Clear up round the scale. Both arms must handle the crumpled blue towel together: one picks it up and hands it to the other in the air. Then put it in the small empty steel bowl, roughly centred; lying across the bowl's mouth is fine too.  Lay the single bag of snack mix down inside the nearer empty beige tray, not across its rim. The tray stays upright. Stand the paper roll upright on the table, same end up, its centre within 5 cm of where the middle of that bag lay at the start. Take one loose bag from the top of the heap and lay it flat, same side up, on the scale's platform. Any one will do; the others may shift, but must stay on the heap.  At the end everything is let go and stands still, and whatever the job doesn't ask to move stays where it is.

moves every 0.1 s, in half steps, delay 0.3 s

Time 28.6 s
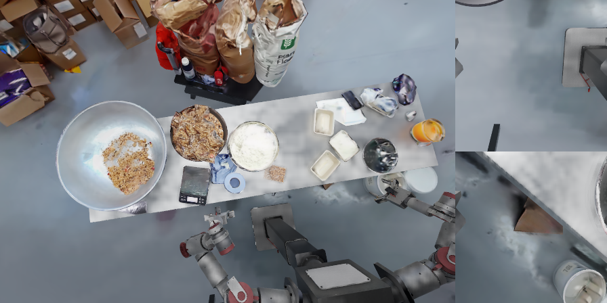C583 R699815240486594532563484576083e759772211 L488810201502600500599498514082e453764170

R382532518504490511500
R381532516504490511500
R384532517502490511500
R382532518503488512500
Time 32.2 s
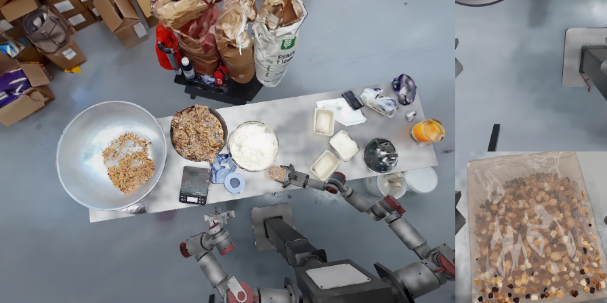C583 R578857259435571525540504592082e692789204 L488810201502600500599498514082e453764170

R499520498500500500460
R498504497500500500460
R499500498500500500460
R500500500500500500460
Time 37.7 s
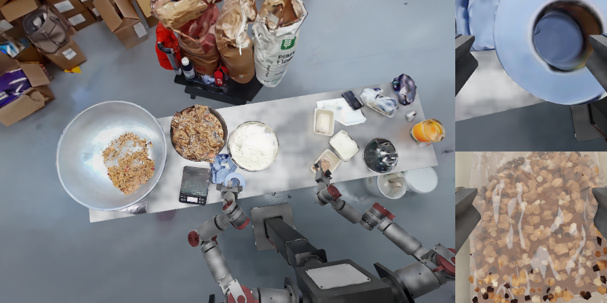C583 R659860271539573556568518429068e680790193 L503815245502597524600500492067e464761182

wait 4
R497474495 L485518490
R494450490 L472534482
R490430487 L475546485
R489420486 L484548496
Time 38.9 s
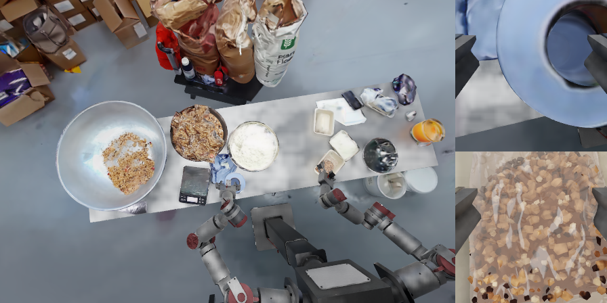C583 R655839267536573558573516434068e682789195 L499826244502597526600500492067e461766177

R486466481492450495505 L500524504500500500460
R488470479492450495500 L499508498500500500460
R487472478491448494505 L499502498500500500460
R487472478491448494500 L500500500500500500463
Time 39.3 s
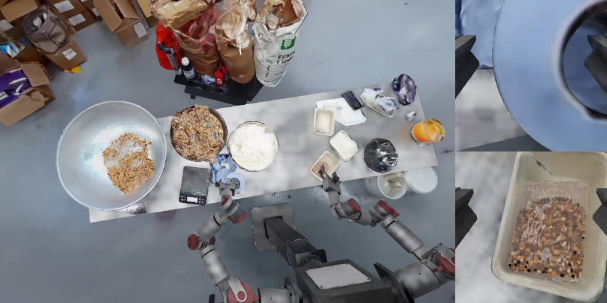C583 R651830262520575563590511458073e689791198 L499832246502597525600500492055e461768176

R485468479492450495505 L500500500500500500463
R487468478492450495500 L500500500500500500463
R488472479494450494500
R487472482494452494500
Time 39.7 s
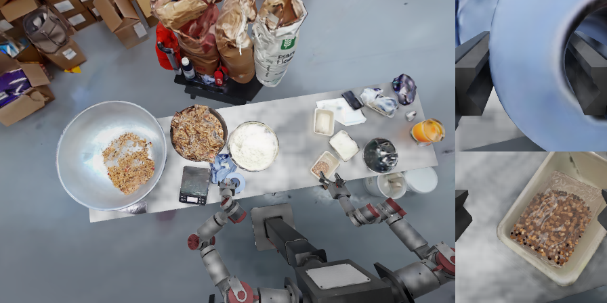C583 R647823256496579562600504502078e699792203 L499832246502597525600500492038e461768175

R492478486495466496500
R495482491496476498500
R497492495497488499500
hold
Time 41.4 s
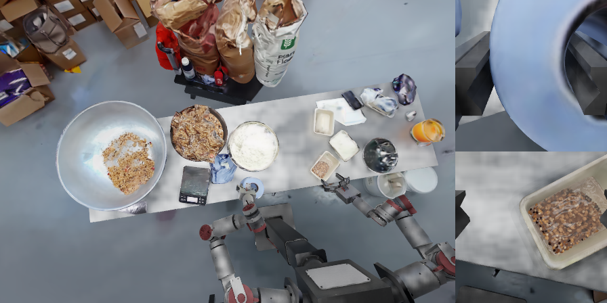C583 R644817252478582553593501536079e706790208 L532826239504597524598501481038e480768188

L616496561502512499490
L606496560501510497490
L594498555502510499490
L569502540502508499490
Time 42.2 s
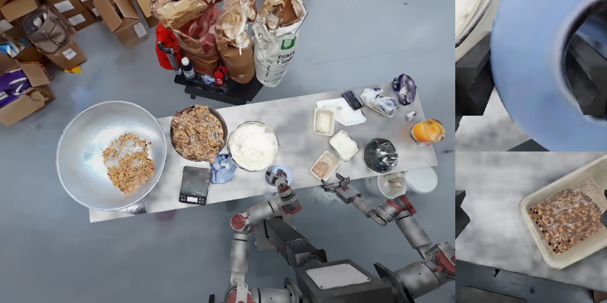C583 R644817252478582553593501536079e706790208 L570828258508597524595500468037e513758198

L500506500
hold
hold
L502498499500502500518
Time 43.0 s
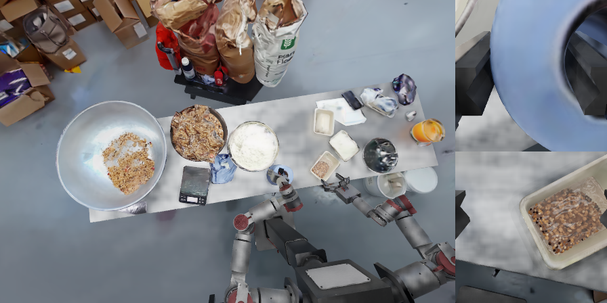C583 R644817252478582553593501536079e706790208 L571832259508597524594500466052e516758198

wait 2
L499474494
L494448487
L487416482
L477394477
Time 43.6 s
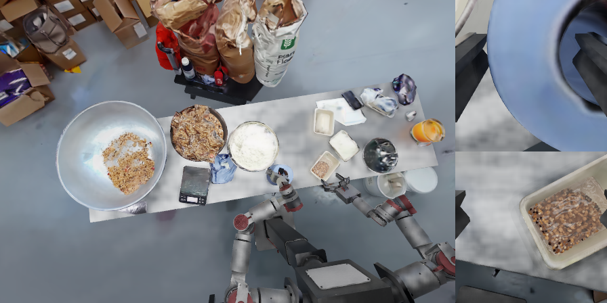C583 R644817252478582553593501536079e706790208 L571828258508597524594500466054e515756199

L431432490500500500508
L388480505500500500508
L370508509500498500512
L368518510500498500508
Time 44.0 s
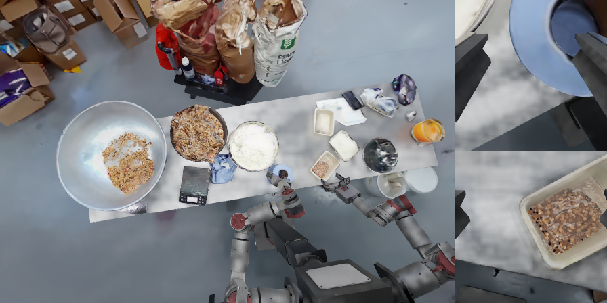C583 R644817252478582553593501536079e706790208 L565812255509597524594500465056e508753200

L367522508500496500511
L367522508500496500508
L367524508503492501512
L369526507504486500509
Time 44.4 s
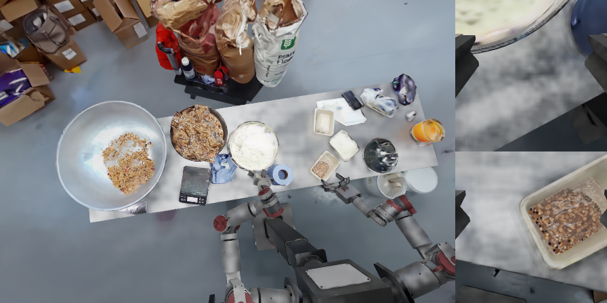C583 R644817252478582553593501536079e706790208 L538814256509597525594500466070e488756196

L368532503513474499506
L367538501520464498500
L380544495521460499500
L394544494524456497500
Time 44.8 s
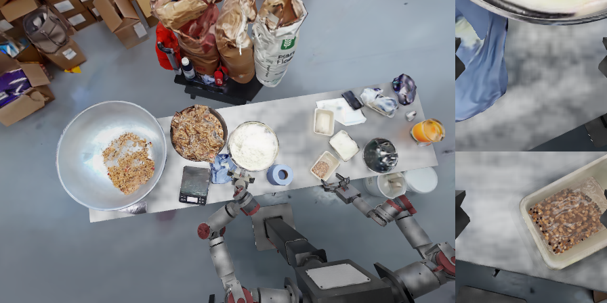C583 R644817252478582553593501536079e706790208 L512819258507595531597501476081e470761185

L419534493519468500500
L442532489510478501500
L471516494505488501500
L491508494
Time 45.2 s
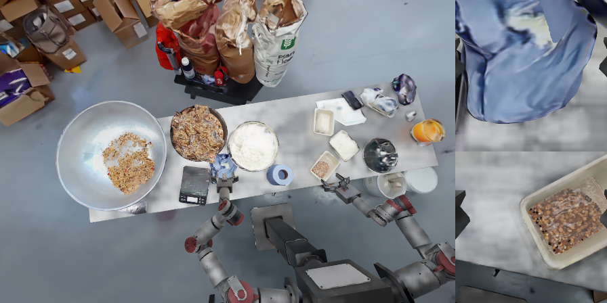C583 R644817252478582553593501536079e706790208 L490827258497588548600500506081e457769170

hold
hold
hold
L498522492
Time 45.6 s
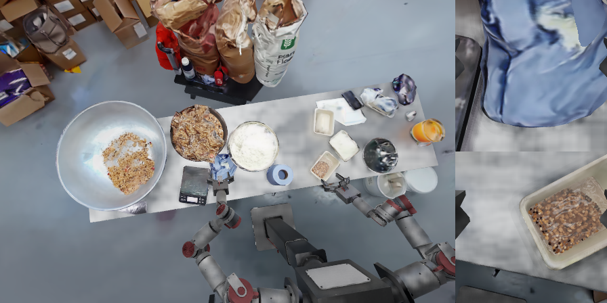C583 R644817252478582553593501536079e706790208 L487828258495587549600500510081e455771165

L496544481500502500500
L494576466499504498500
L490598457499504498500
L490598460498504501496
L490584468
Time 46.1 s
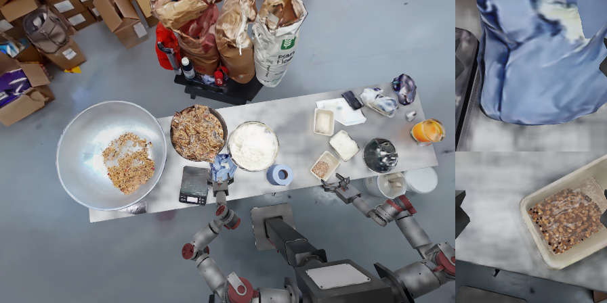C583 R644817252478582553593501536079e706790208 L487836255497586550600499508081e454773160

L495564484
L498550497
L499540510
L500538516
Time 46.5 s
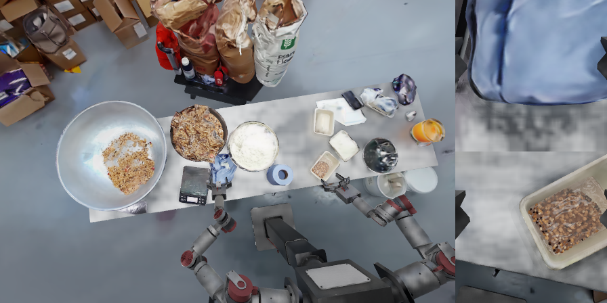C583 R644817252478582553593501536079e706790208 L485854250496587550600500507078e453777152

L501536518
L501534518
L502518511500502500460
L503504505500502500460
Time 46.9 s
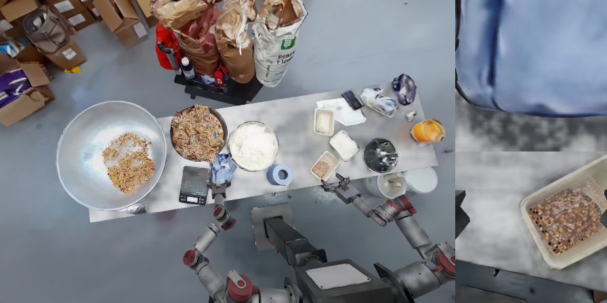C583 R644817252478582553593501536079e706790208 L484863252496587549600500507078e455779152

L501498502500500500460
L503498501500500500460
L502500499500500500460
L500500500500500500460
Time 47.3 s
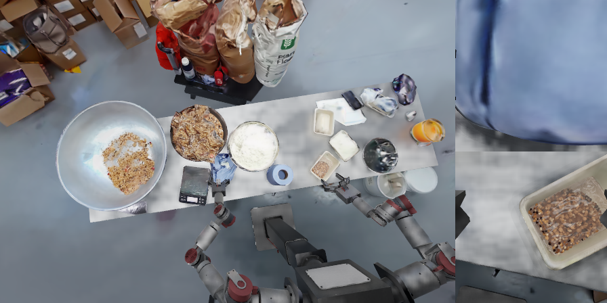C583 R644817252478582553593501536079e706790208 L484864253496587549600501506066e456780153

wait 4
L502478485
L505456469
L505434462
L505420457
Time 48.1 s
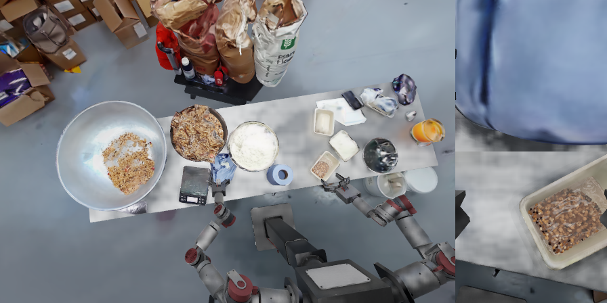C583 R644817252478582553593501536079e706790208 L486862252497587550600500505066e455779153

L510400470
L510386485
L517372501
L525372506503502501490
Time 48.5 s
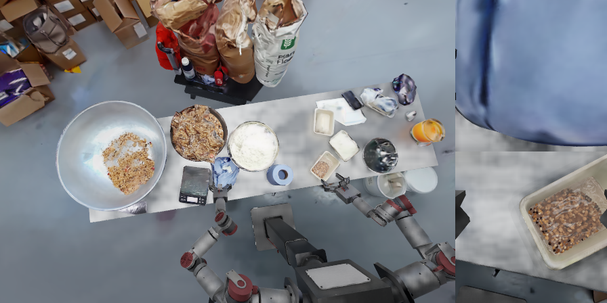C583 R644817252478582553593501536079e706790208 L487846244497587548600501506066e452775152

R480484498503492501500 L552382513503514505490
R458468497507486503500 L578398516505522509490
R431446495510478508500 L603422520506528510490
R413432492512472509500 L619444519506534513490
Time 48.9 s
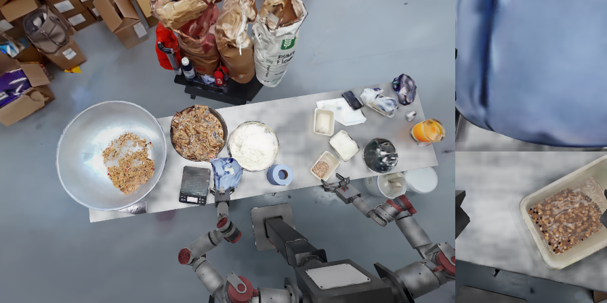C583 R642815252477581554592501538079e704789209 L495819244497587549600504500065e454769165

R405424490513468511500e454480505 L628464518505538516490
R400420490513466511500e453480500 L632474518505540516490
R399422488513468511500 L634480517505540516490
R399420488514468512500 L632480518507540515490
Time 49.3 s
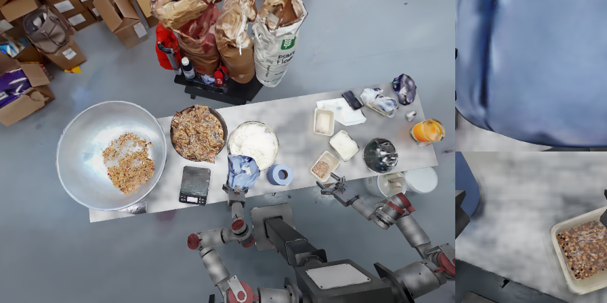C583 R627802251462575555583501555079e698785211 L516810247500586552597513479065e465766179

R399418488514468512500 L629482516505540516490e590484548
R402420489513468511500e456476496 L622482513504536514490e588480540
R405422490513470511500e454480490 L597486509503528510490
R406428487512470512500 L570488507502520508490
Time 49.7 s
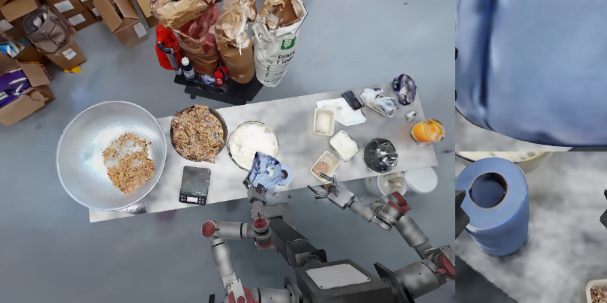C583 R605786249444566551567501574079e690780212 L542807250505584553584525452065e482762192

R431446490510476508500 L534494503502510503490
R452458494506486506500 L512496500
R477478497502494503500e478496487
R495492499e486504485
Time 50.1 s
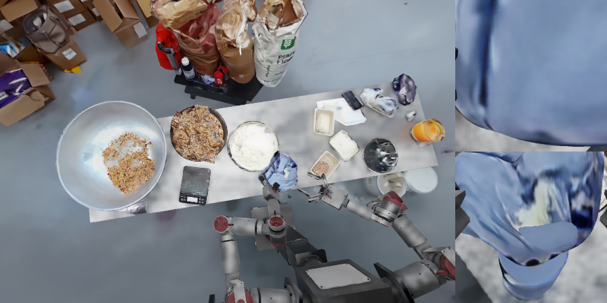C583 R587772247430557543550497586079e683776212 L558804252509584554574531440065e493759197

R498502497
hold
hold
hold
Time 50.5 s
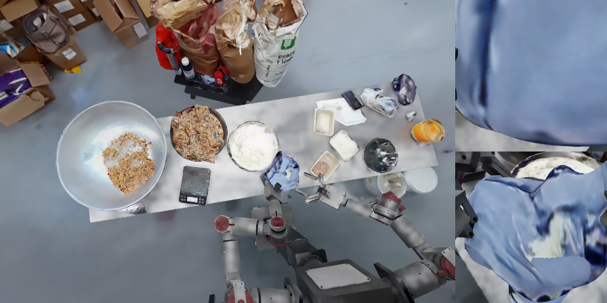C583 R584769246428555541548497588079e681775210 L558804252509584554574531440065e494759197

R501530502
R504560502
R505596501
R508622505499504498500
R502610508e542562449
R496588509
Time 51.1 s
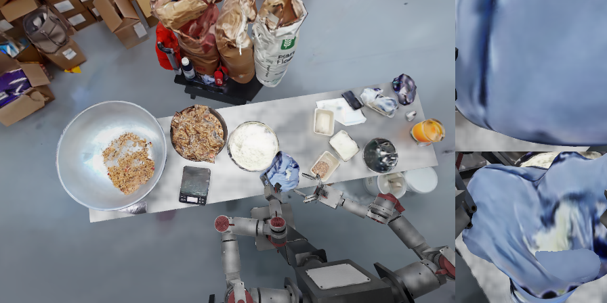C583 R584779246427555541547498588079e685782206 L558804252509584554574531440065e494759197

R486566511
R480550517
R475538520
R472532519
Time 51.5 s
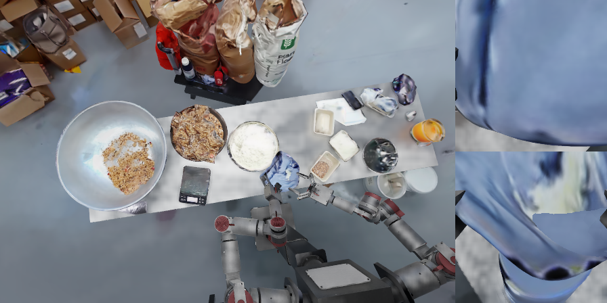C583 R583798248428555542549498587079e692791199 L558804252509584554574531440065e494759197

R483518510498500501460
R494502501498500501460
R500500500500500500460
R500500500500500500460
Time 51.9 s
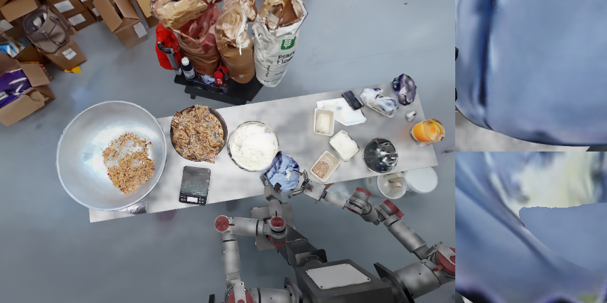C583 R579805253429556542550498587068e692792198 L558804252509584554574531440065e494759197

R500500500500500500465
R500500500500500500467
R500500500500500500467
R500500500500500500467
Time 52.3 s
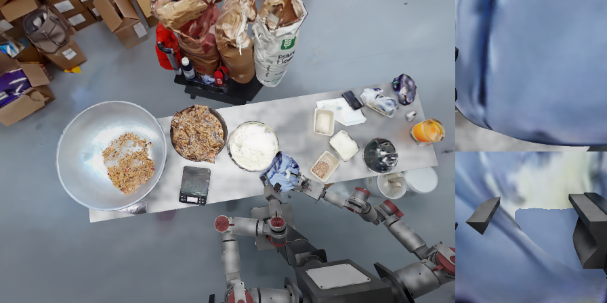C583 R578805253429556542550498587034e692792198 L557804252509584554573531440065e494759197

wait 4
L500500500500500500518
L500502500500500500518
L500500500500500500515
hold
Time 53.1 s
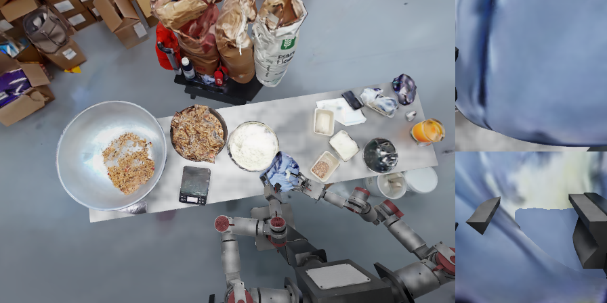C583 R578805253429556542549498587034e692792198 L558804252509584554574531440066e494759197

hold
hold
hold
L496478486
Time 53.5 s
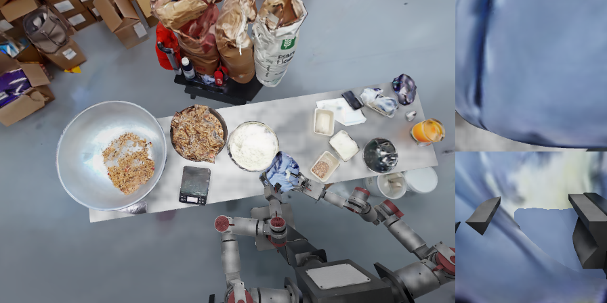C583 R578805253429556542550498587034e692792198 L558804252509584554574531440081e494758197

L494454471
R526500508 L474430469
R550500517 L453414468
R586504530 L419448509
R612506538 L392484549
R625510544 L377504560
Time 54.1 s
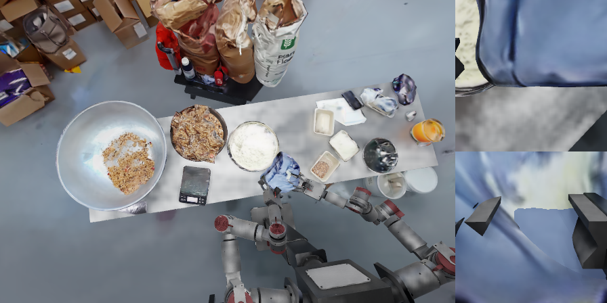C583 R582804254428555542549498587034e697793199 L552792245509584554574531440081e490755197

R628508546 L376506561
R628508546 L380508561
R630508545 L380508561
R632510544 L377508560
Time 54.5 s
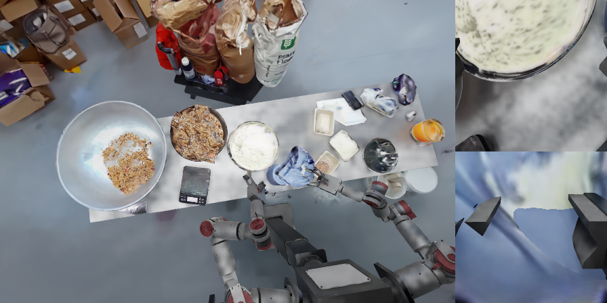C583 R609804263428555541549498587034e717795200 L526789258509583555572532439081e472753191

R630510541499504498490 L379506559
R631510535498506497490 L380506561500492496500
R634510531496508498490e601474478 L381504563501488495500
R630512526496510498490e597472472 L384506563505478490500
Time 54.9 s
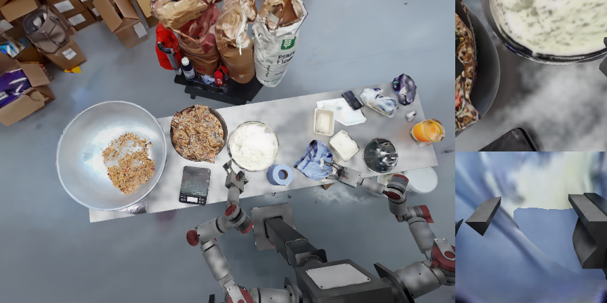C583 R632805270428555542549498587034e735794199 L505791270509583554573532439081e461753184

R634514524497512495490 L386506567511470484500
R635518519494514494490 L399508561514460480500
R635518514492516495490 L412508556516452476500
R633518508491518494490 L426508552518454475500
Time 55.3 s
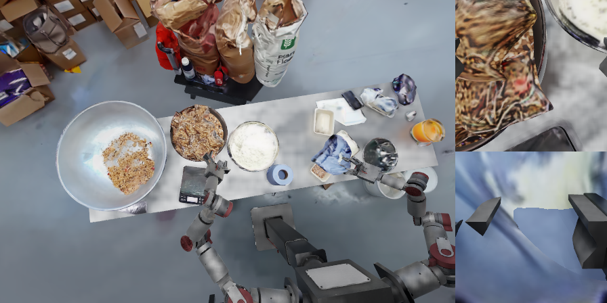C583 R659807276432557545554499584034e754789193 L481792284508580559583528451081e456752179

R633520504491520494490 L430510547518454475500
R633522499490522492490 L435510544517454478500
R631526493489524490490 L438510544515456479500
R630526491489526490490 L455508534511468484500
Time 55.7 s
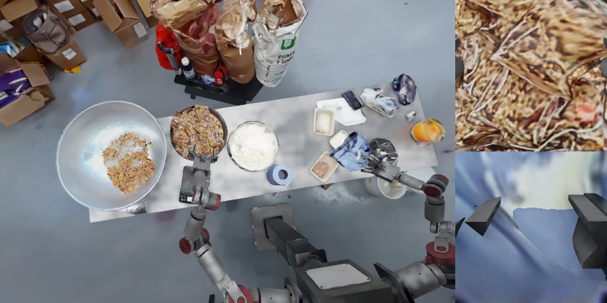C583 R686809279440562550565501576034e769782184 L463792296498571571598514488081e455756177

R632532486488526491490 L471504525507478489500
R631528484488526491490 L487502513504490495500
R630528482488528491490
R630530482488528491490
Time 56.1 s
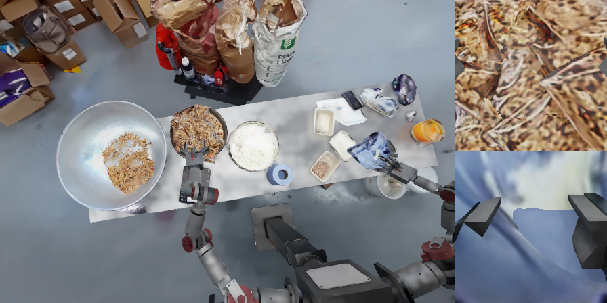C583 R714814278454569556578502562033e779774173 L453794303488565575599501515081e457760177

R628530483488526491490
R608552486490522492490
R589572488491518494490
R546570491495512499490
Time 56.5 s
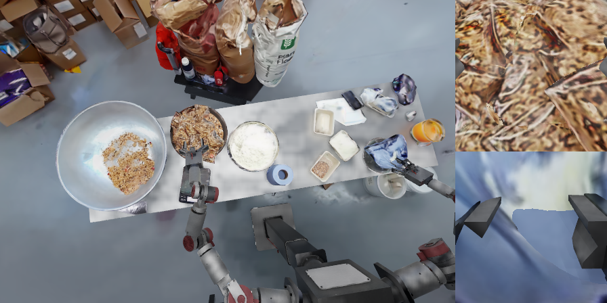C583 R741819276470576558589501545033e783769165 L452794304487565575599501516081e458760177

R510558497
R499532498
R500508500
hold
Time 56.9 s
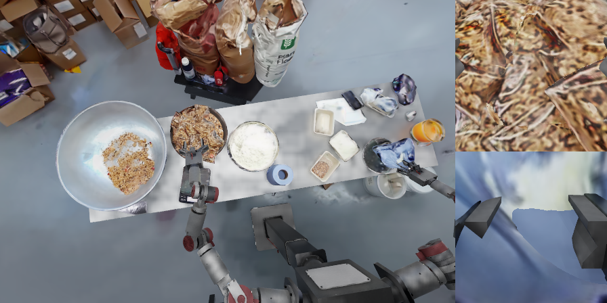C583 R753833274477579557593501537033e783770161 L452794304487565575599501516081e458760177

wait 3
R500520500
R500540500
R497550499
R497550499
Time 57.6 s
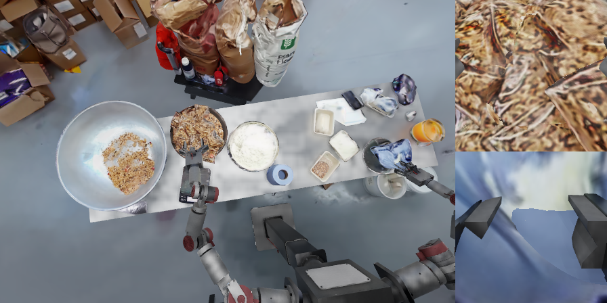C583 R753834275477578558593500537033e781773160 L452794304487565575599501516081e458760177

R498546501
R498544501
R498524501500500500520
R499506498500500500520
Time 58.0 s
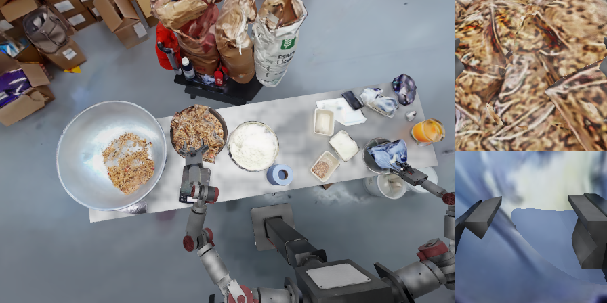C583 R753846275477579558593500537033e778777159 L452794304487565575599501516081e458760177

R500500500500500500517
hold
hold
hold
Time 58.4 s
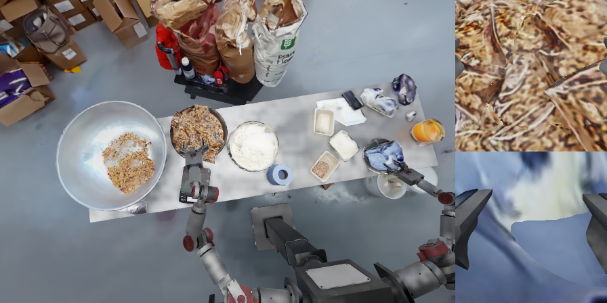C583 R753848275477579558593500537051e777779159 L452794304487565575599501516081e458760177

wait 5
R502476492 L499526498500506500491
R505452485 L500552496500512500491
R511434479 L497564499499512498485
R512422474 L497564507499510498490
R514420468499498498507 L500550516499506498494
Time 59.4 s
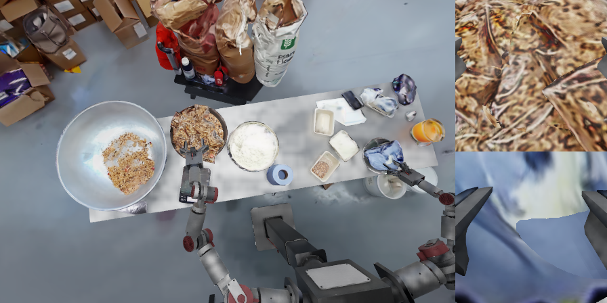C583 R753844273477578558593501536051e779776158 L453798304491564576599501511074e458762176

R515418467499498498507 L500540523
R516412460499500498521 L500530528
R519404458500500500518 L500526528
R519428465500500500519 L500514516500500500460
